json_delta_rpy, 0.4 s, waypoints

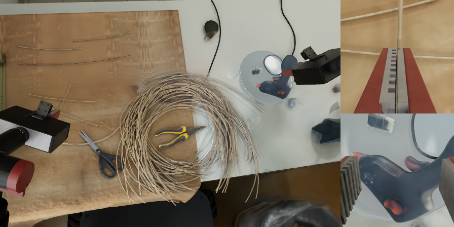R 562 -442 127, 35 13 -93, 37 -93 1, 43. L 514 246 52, 49 -24 -84, -43 -90 1, 1. Camera 292 71 792, 25 -18 -95, -14 -98 15

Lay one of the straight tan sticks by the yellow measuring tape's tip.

{"right": {"position": {"x": -2.1, "y": 1.9, "z": -4.4}, "rotation": {"roll": 0.0, "pitch": 0.5, "yaw": -0.2}, "grip": 0.61}, "left": {"position": {"x": -102.3, "y": 106.3, "z": -25.8}, "rotation": {"roll": 1.0, "pitch": 2.1, "yaw": 24.5}, "grip": 0.00}}
